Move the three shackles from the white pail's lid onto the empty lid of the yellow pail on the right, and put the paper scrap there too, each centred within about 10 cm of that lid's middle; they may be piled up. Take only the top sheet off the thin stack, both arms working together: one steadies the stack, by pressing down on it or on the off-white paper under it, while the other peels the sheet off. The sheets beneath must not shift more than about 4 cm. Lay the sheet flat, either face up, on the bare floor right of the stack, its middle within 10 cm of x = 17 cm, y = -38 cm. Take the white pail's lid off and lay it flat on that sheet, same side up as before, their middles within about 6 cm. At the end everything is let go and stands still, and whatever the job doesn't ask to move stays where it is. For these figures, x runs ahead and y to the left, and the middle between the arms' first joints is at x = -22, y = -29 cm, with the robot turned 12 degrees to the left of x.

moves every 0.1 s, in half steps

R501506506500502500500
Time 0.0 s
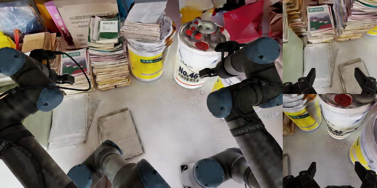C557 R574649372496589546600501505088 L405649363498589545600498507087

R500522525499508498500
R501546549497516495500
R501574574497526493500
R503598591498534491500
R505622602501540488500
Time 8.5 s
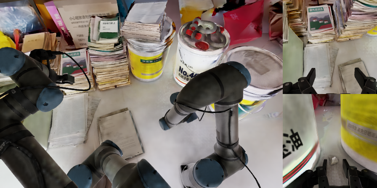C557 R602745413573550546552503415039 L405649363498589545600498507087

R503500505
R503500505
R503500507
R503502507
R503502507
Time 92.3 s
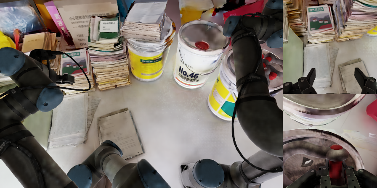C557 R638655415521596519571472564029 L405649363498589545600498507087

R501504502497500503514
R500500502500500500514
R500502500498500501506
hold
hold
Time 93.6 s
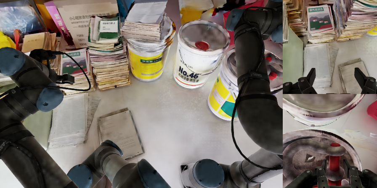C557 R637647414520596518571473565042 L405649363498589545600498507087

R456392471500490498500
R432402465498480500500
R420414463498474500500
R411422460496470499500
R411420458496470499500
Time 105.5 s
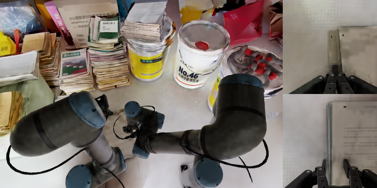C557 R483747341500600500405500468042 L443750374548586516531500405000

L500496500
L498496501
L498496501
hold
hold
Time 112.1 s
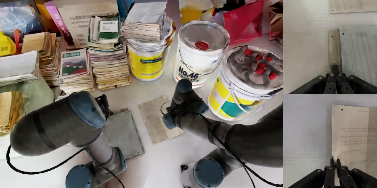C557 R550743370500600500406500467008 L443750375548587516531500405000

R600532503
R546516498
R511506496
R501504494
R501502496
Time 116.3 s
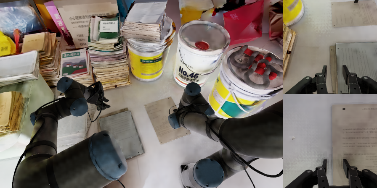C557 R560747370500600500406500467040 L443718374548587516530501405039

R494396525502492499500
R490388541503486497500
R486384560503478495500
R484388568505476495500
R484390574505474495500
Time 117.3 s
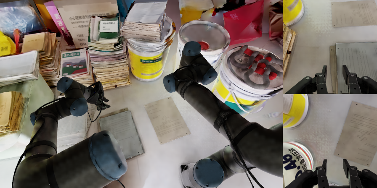C557 R554698397507600507423509437040 L443718374548587516530501405039

R487392571503474495500
R487392571504476493500
R494390570503478495500
R502390568503482497500
R517390566502488499500
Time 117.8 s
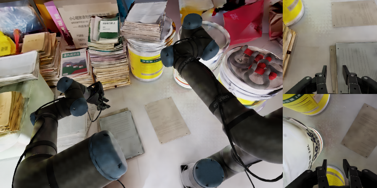C557 R553674412509599510435514425040 L443718374548587516530501405039

R526392562502494499500
R539394561
R547398563
R551412563
R547426561
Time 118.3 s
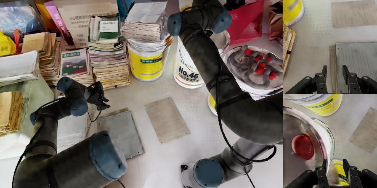C557 R563651426510599511436515424040 L443718374548587516530501405039

R530458538
R512482517
hold
hold
R500512502
R501524504
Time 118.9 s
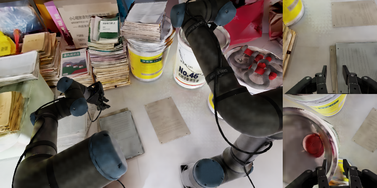C557 R566649429510599511436515424040 L443718374548587516530501405039

R503534503
R503532503
R504532501
R503532503
R504524501
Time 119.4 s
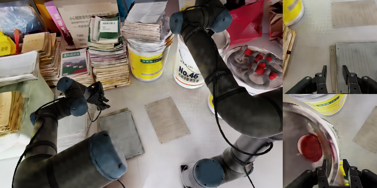C557 R566656430510599511436515424040 L443718374548587516530501405039

R502520500
R502518500
R502512500500500500460
R500504500500500500460
R500500500500500500462
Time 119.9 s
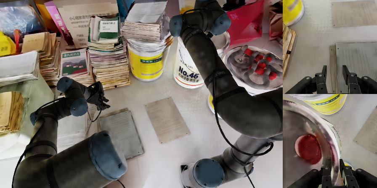C557 R567659430510599511436515424019 L443718374548587516530501405039

R500500500500500500478
R500500500500500500484
R500500500500500500484
R500500500500500500484
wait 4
R500494500
R500488500
R500480500
R500472502
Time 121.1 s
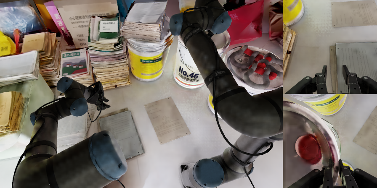C557 R567657430510599511436515424016 L443718374548587516530501405039

R500464502
R500462502
R496458481
R491456461
R487448441
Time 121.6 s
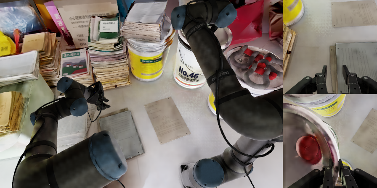C557 R566647426510599511436515424016 L443718374548587516530501405039

R487446435
R487444435
R486446437
R493466461
R497482485
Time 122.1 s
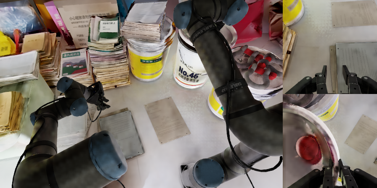C557 R563638413510599511436515424016 L443718374548587516530501405039

hold
hold
R485498486500498500490
R450498443500494500490
R409504380500486498490
R388518323503482497490
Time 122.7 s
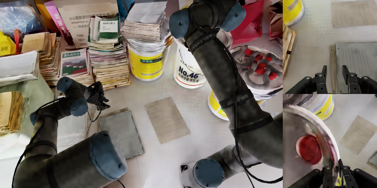C557 R552638400510599512441515421016 L443718374548587516530501405039

R394536290503478497490
R418558281505476497490
R450576297505476497490
R477586328504478499490
R495580373502484499490
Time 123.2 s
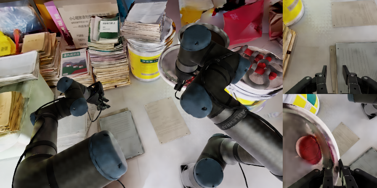C557 R538652356509598517456519412016 L443718374548587516530501405039

R504556423502488499490
R504528468
R502508492
hold
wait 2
R494512501
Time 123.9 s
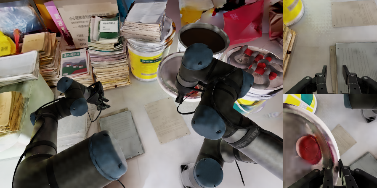C557 R538657349509598518459520411016 L443718374548587516530501405039

R476536505
R451572509
R430610508
R419644501
R418670491
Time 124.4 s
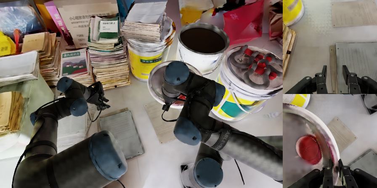C557 R525679350509598518459520411016 L443718374548587516530501405039

R427688479
R442694466
R464694454
R483684449
R504668448
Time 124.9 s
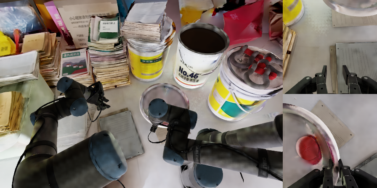C557 R516722341509598518459520411016 L443718374548587516530501405039

R517642453
R529616457
R526584467
R519550480
R508522492
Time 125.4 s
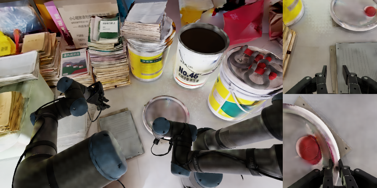C557 R521744333509598518459520411016 L443718374548587516530501405039

R502504499
hold
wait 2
R498512500
R498522500
R500526498
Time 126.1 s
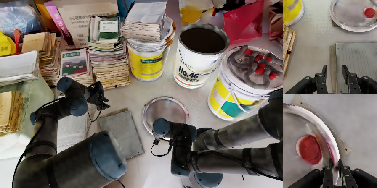C557 R521746333509598518459520411016 L443718374548587516530501405039

R500522498
R500512500500500500523
R500506500500500500523
R500500500500500502523
R500500500500500502512
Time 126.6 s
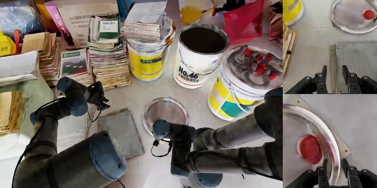C557 R521748333508598518459520411038 L443718374548587516530501405039

hold
hold
hold
hold
hold
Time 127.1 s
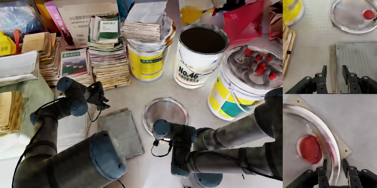C557 R521748333508598518459520411038 L443718374548587516530501405039

hold
hold
R500474500
R500446500
R494412499
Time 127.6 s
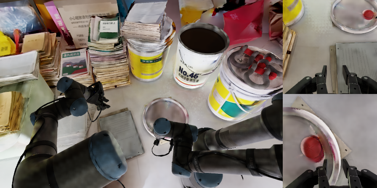C557 R521743333508598518459520411038 L443718374548587516530501405039

R493400496
R491392494
R492392492
R492400490
R492406490
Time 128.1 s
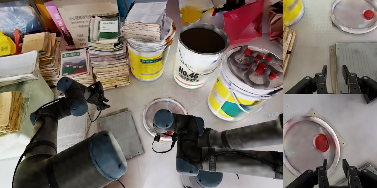C557 R520720331508598518459520411038 L443718374548587516530501405039

R495442495
R496472499
hold
R496498499
R496498499
R498498500
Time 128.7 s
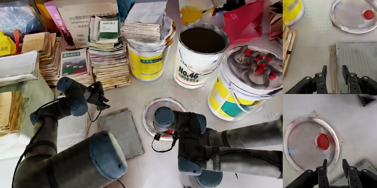C557 R520715331508598518459520411038 L443718374548587516530501405039

hold
hold
hold
hold
hold
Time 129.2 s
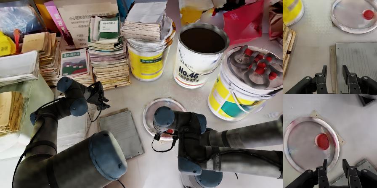C557 R520715331508598518459520411038 L443718374548587516530501405039

hold
hold
hold
hold
hold
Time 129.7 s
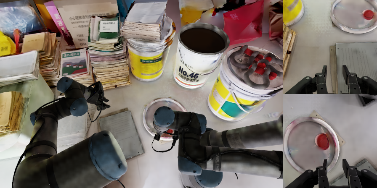C557 R520715331508598518459520411038 L443718374548587516530501405039

hold
hold
hold
hold
hold
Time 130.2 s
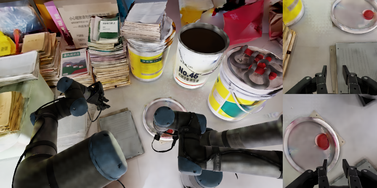C557 R520715331508598518459520411038 L443718374548587516530501405039

done
